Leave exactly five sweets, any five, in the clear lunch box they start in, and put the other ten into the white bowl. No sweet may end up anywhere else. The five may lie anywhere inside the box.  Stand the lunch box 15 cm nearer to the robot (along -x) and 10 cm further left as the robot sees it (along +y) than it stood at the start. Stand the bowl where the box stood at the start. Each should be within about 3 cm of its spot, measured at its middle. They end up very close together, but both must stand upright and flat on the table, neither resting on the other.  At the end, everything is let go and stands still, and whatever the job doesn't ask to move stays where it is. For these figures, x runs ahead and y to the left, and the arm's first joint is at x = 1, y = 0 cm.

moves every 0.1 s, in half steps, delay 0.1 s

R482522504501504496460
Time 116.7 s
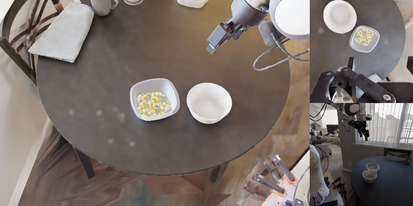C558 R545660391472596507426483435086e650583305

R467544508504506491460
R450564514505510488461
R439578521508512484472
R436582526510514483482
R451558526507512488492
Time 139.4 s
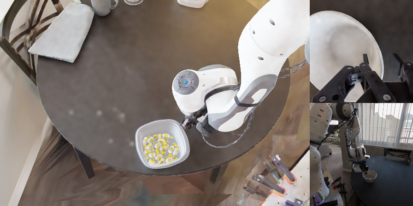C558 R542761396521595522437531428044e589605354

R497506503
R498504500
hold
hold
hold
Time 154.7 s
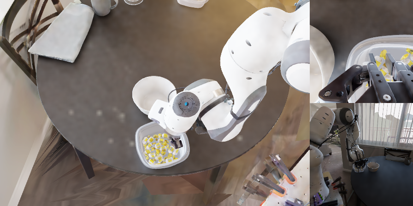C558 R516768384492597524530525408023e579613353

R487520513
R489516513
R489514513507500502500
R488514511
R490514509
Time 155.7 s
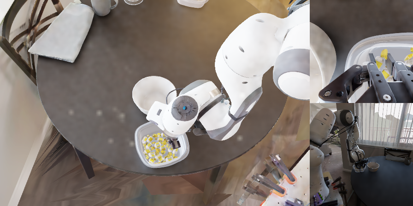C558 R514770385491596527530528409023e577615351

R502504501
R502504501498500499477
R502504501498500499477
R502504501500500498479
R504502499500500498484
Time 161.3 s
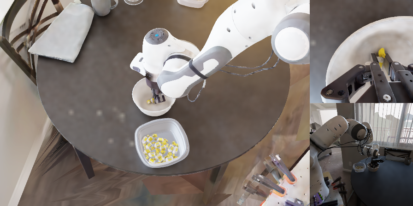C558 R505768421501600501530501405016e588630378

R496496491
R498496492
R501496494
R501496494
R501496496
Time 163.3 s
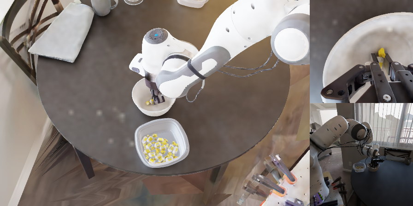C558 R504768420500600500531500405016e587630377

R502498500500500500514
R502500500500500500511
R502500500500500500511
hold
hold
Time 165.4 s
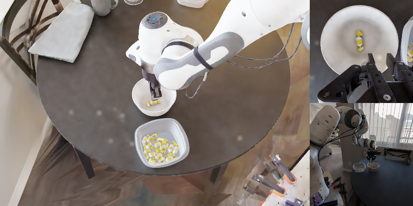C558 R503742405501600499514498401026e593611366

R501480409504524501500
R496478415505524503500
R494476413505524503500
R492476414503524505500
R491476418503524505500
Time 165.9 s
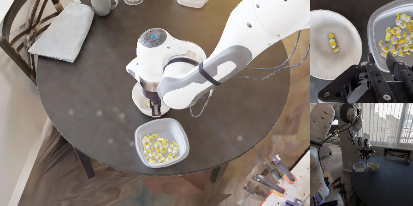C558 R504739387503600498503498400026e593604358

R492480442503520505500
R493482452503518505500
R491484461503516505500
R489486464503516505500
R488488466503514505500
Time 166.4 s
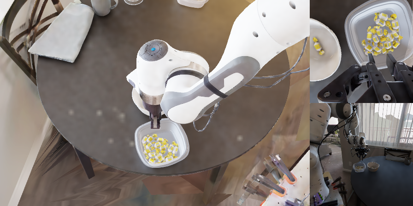C558 R504737377503600499496499400026e594600353

R484488469503512505500
R484490475503512505500
R485490479501512506500
R485490481501512506500
R485490481501510506500
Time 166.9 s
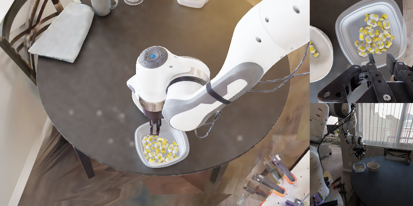C558 R505736372503600499492499400026e594599350

R483492481503510505500
R482492486504508507500
R484494492504508507500
R485494497501508506500
R484494502501508506500
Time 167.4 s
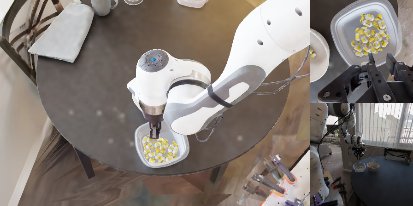C558 R505735369503600499491499400026e594598349

R484496502501506506500
R484496502501506506500
R486496501503506503500
R490498500
R494498501
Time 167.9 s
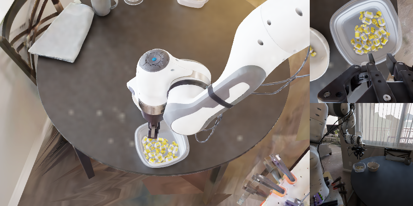C558 R503735369501600499488500401026e594598349

R497500503
R499500504
R499500504
hold
hold
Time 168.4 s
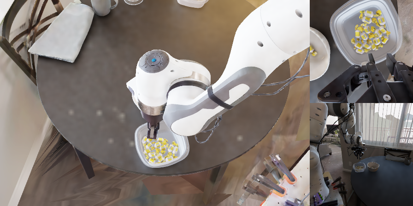C558 R503735370501600500487500401026e594598348

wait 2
R511528504
R524556507
R535582508
R541600507
R541608507
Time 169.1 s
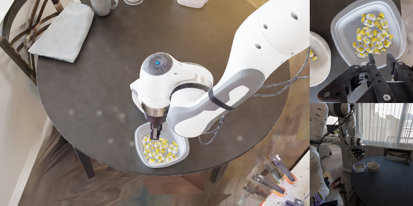C558 R507742371501600500487500401026e592600350

R530586503
R521586501
R515582501
R510576500
R507574496
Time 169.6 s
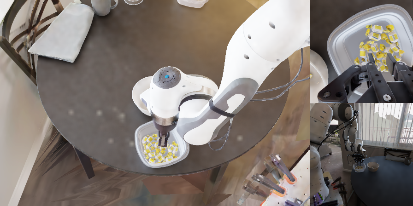C558 R512756372501600500487500401026e587606354

R501566498
R498558499
R494552499
R492546502
R492540502
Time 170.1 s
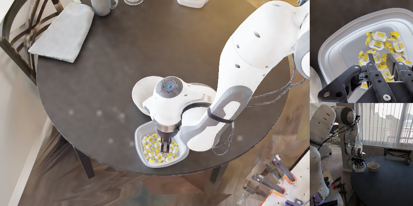C558 R513765372501600500487500401026e583610355

R492532502
R492530502
R494530501
R494532499
R496532499
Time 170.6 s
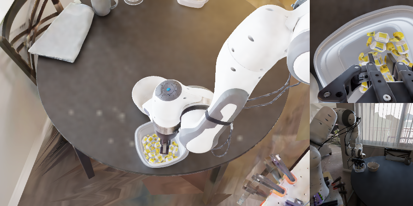C558 R512768372501600500487500401026e581613356

R496528499
R496522499
R496518501
R496516501
R496516501
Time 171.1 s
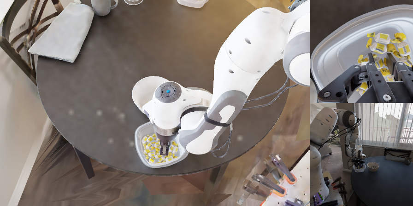C558 R512770372501600500487500401026e580614356

R496516499
R496514499
R498514499
R497512497
R499512496
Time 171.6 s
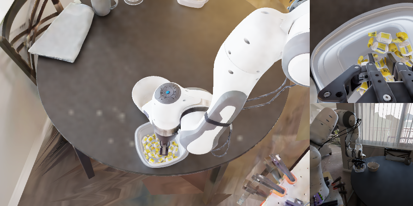C558 R512770372501600501488501401026e580615356

R499510496
R499510496
R499510496
R499510496499500502473
R499510496499500502473
R499510494498500500476
R506514490496500499484
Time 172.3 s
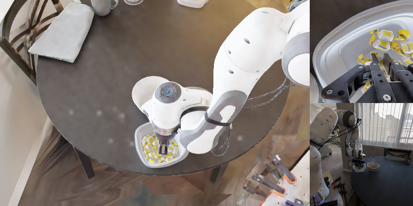C558 R511770373500600502488502401015e580615356

R506514490496500499485
R506514490496500499485
R506514490496500499485
R506514490
R506514490
R506514490
R506514490
R506514490
R506514490
R506514490
R506514490
R506514490
R506514490
R506514490
R506514490
R506486490
R504458491
R504412491
R505368495
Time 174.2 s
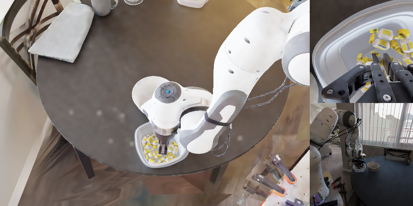C558 R510768372499600501488501401013e582612356

R506346523
R512342549499498494490
R516382568497496495490
R514426577497496495490
R507462579495496495490
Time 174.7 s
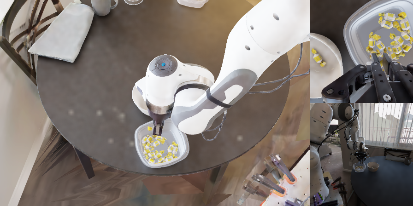C558 R507746384498600504486503401013e590604355

R504484550493494496490
R496492552491494496490
R491496558491494496490
R487496573491496496490
R489496558491496496490
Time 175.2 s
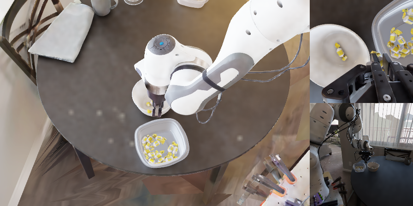C558 R506744397499600504486504401013e591606359

R488502561491496498490
R485506565491496498490
R483508574491496498490
R486506555491496498490
R488530538491496498490
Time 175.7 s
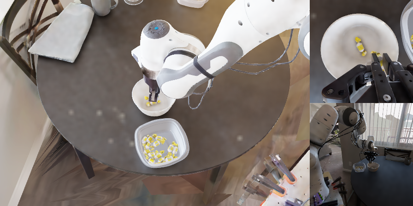C558 R503747413500600504486504401013e589613365

R492552518489494498490
R494564510491494498490
R494556508491494498490
R491548506494494499490
R490536502496494501490
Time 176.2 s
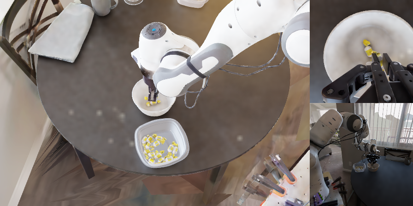C558 R503757415501600501486501401013e586620370

R490528500497494503490
R491522498499494502490
R492516500499494502490
R494512501498494500490
R494510501498494500490
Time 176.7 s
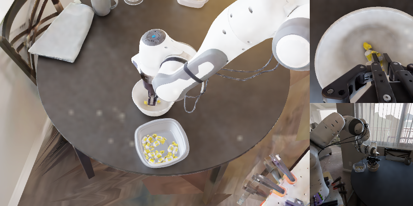C558 R503764415501600501485501401013e584625371

R494510501498494500490
R494510501498494500490
R496506501498494500490
R496500501500494502490
R494494501500494502490
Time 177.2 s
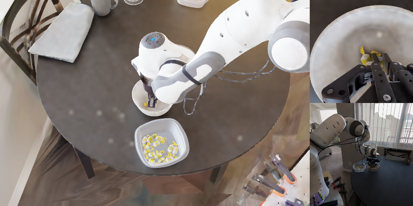C558 R502767415501600500485500401013e583627372

R496490501500494502490
R498490499498494500490
R498490499498494500490
R498490499
R500490498
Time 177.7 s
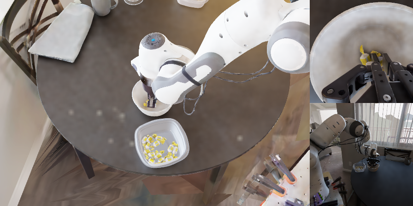C558 R502767415500600501487501401013e583628372

R501492496
R503494495
R503494495
R503494495
R505494495
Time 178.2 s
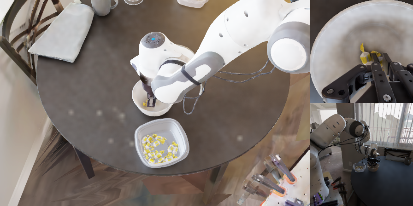C558 R501766415500600500488500401013e583627372

R505496497
R505496497
R503498495
R503500495
R503500495
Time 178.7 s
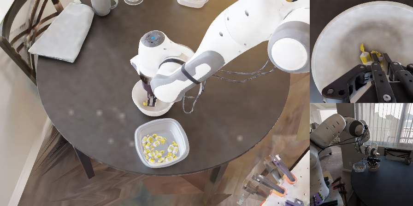C558 R502766415500600500488500401013e583627372

R501500498
R501500498
R501500498500500500527
R500500498500500500527
R500500500500500500527
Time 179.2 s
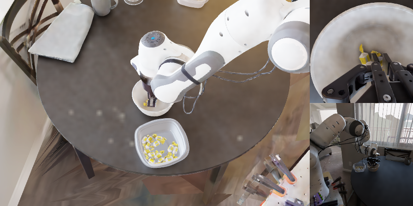C558 R502766415501600500488500401027e583627371

R500500500500500500518
R500500500500500500508
hold
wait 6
R500472500
R500444500500496500500
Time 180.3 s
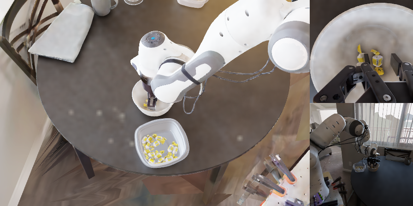C558 R502765415501600500488500401040e584624370

R500402492500488500500
R505372485500482500500
R509386459500480500500
R515412435500480500500
R519442415498480500500
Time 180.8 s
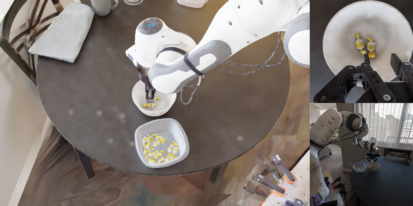C558 R500747411500600501498501400040e587616367

R519472434498486499500
R517484434498488500500
R512488431500488500500
R508486420500486502500
R502486438501488504500
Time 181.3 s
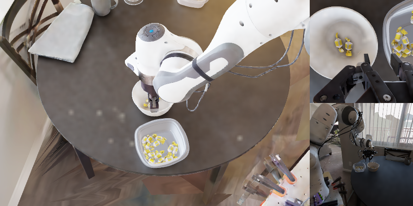C558 R503743396502600499507499400040e591608361

R499484436503488505500
R500482432503488505500
R499482426503486505500
R498484441503490505500
R498486449503492505500
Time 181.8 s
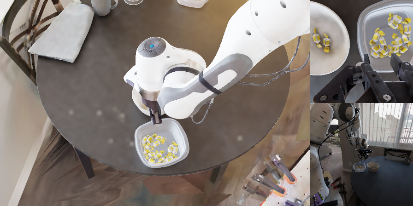C558 R503740381503600499516498401040e592603355

R496488458503494505500
R495490462501494506500
R492490467501496506500
R492490473501496506500
R491492480503498505500
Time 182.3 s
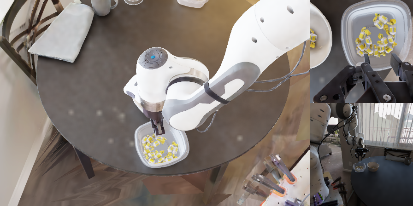C558 R504739373503600499521498402040e593600352

R489492482503498505500
R488492484502500508500
R488492484502500508500
R488494484501500506500
R487494489501500506500
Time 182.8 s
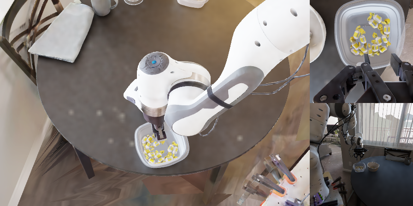C558 R505738369503600499523499403040e593599350

R486494495501502506500
R487496499501502506500
R486496501501504506500
R486496501501504506500
R486496501501504506500
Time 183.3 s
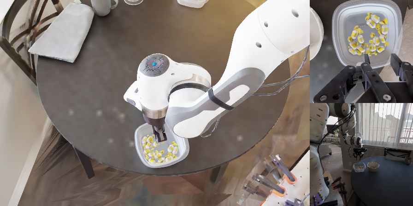C558 R505738368503600499524499403040e594599350

R488498503501504506500
R492498502
hold
hold
hold
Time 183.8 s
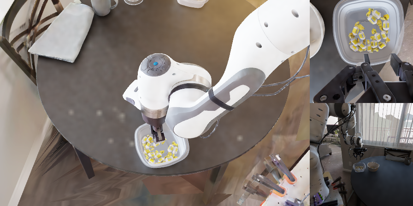C558 R503737368500600500522500403040e594599350

hold
R507518502502484500486
R513534503502470500486
R517552504502456500488
R518564508500448500500
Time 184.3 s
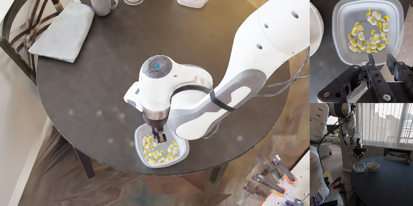C558 R505740367500600501533501406026e593600351

R519576512500444500500
R518582514498442500500
R514582515498442500500
R510580514498442500500
R503584512498458500500
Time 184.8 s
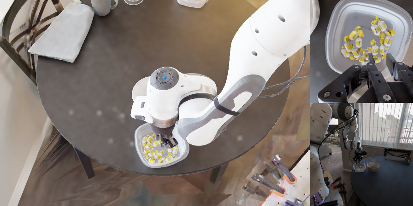C558 R509751368500600501559500419026e591604355

R498584511498472500500
R495574512500482500500
R489568513500488500500
R484560512500490500500
R482550511502492501500
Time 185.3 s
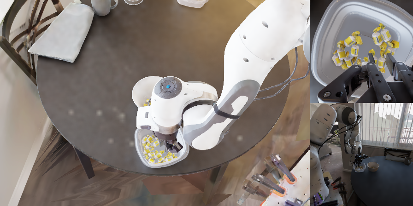C558 R512762368501600499566499425026e587609359

R482546511502492501500
R484542512502492501500
R484540512502494500500
R486540512502494500500
R486540512
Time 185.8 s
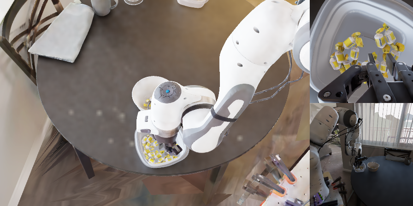C558 R511766368500600499567499425026e584613360

R486540512
R486536512
R486530512
R486526512
R488522511
